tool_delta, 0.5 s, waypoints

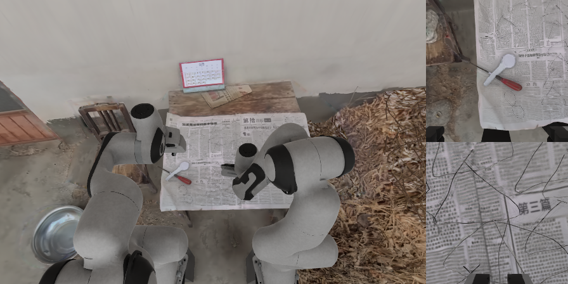R 112 1161 482, 0 100 0, 99 0 -17, 12. L -220 894 481, 1 100 3, 100 -1 -2, 78. Camera 1208, -2 86 51, 100 2 0

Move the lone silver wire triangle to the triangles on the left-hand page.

R496501534502500499502
